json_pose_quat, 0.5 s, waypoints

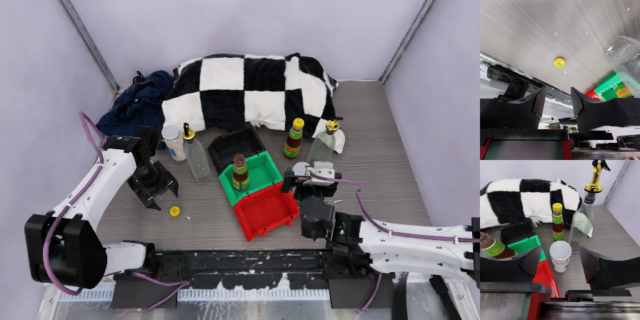R 228 -151 184, 100 -6 -7, -6 -100 0, 82. L 177 255 108, 0 0 -100, 67 -74 0, 57. Camera -114 15 854, 49 2 -87, -1 -100 -3
{"right": {"position": [0.228, -0.151, 0.184], "rotation": [0.023, 0.732, -0.021, 0.681], "gripper": 0.082}, "left": {"position": [0.177, 0.255, 0.108], "rotation": [0.002, -0.933, -0.360, 0.002], "gripper": 0.057}}

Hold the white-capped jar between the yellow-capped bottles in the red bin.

{"right": {"position": [0.249, -0.152, 0.118], "rotation": [0.011, 0.729, -0.026, 0.684]}}
